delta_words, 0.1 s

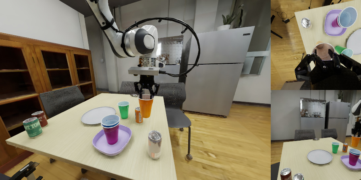R 55 181 454, -3 100 0, -92 -3 40, 54. Camera 388, -1 27 96, 100 3 0

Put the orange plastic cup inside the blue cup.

R left 48 up 30 near 28 cw 1 tipright 2 close 1
